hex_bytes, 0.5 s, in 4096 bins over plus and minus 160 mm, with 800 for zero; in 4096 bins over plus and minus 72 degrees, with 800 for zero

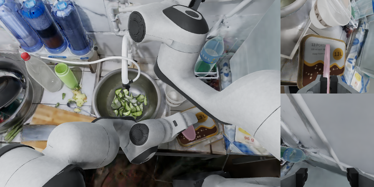R 177 502 489, 66 44 61, 27 -90 35, 60. L 169 852 195, 62 75 25, 69 -67 28, 4. Camera 1009, 0 93 38, 100 0 0

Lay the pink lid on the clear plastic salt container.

8008008008008008003C2B38A9E6CD79899C662FFF
